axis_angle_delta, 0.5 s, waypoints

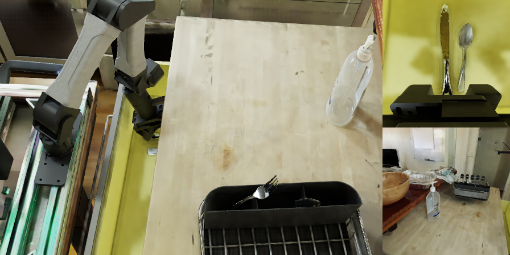R 160 202 -202, 37 -12 -92, 7 -99 15, 23. Camera 357 -538 1001, -5 54 -84, 100 9 0

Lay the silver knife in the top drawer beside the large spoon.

position: 1.0 -0.2 -0.1; rotation: 0.57 -0.44 -0.69 7.3; gripper: 4.3
